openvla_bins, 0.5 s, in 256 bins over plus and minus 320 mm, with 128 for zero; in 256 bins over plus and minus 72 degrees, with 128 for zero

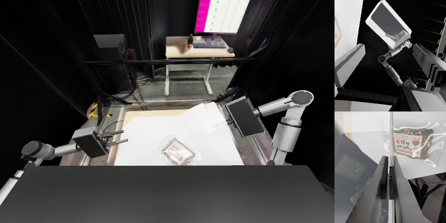R 238 76 570, -69 39 61, 46 89 -6, 3. L -209 118 539, 97 -21 15, -7 -78 -63, 57. Base. Head 0 52. Camera 738, -1 -62 -79

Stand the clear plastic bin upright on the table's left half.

84 105 82 64 43 195 0 128 128 128 128 128 128 152 128 128 128 128 128
